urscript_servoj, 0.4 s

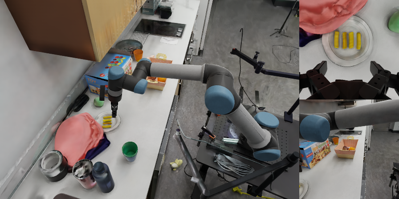R joints -161 -44 52 -106 -87 -23, 735 413 303, 13 10 -99, 67 -74 1, 85. Camera 141 890 1188, 39 -55 -73, -81 -58 0
servoj([-2.8055, -0.7742, 0.8992, -1.8540, -1.5161, -0.3931])
rq_move(1)

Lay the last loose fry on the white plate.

servoj([-2.7973, -0.8901, 1.0556, -1.8997, -1.5183, -0.3853])
